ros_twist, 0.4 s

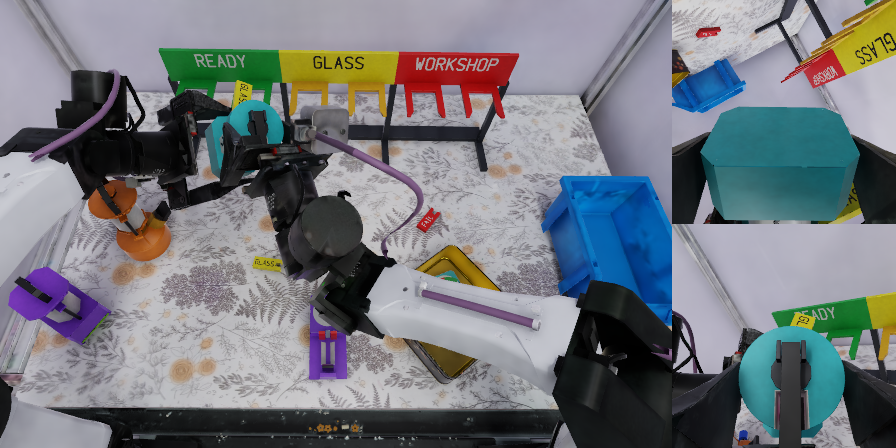R 370 105 327, 91 31 29, 40 -84 -37, 70. L 415 158 234, 50 -63 -60, 84 18 51, 98. Camera 14 7 708, 50 0 -87, 1 -100 1

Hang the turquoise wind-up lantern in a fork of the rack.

right_twist: {linear: {x: 0.026, y: -0.058, z: -0.044}, angular: {x: -0.32, y: 0.18, z: -0.04}}
right_gripper: {position: 0.029}
left_twist: {linear: {x: -0.012, y: 0.015, z: 0.013}, angular: {x: 0.00, y: 0.00, z: 0.00}}
left_gripper: {position: 0.099}
